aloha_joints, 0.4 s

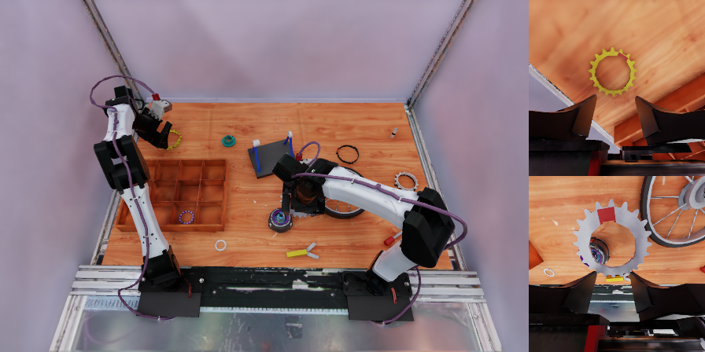R joints 52 89 68 -58 13 52, 190 -80 106, 29 2 -96, -3 -100 -3, 69. L joints 20 140 125 -58 24 53, 506 440 45, 38 -30 -87, -59 -80 2, 81. Camera -181 8 936, 51 3 -86, 2 -100 -2
[0.345, 2.443, 2.188, -1.019, 0.420, 0.917, 0.91, 0.904, 1.555, 1.195, -1.006, 0.224, 0.912, 0.78]

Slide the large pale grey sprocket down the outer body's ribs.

[0.345, 2.443, 2.188, -1.019, 0.420, 0.917, 0.91, 1.098, 1.681, 1.275, -1.064, 0.287, 1.172, 0.32]
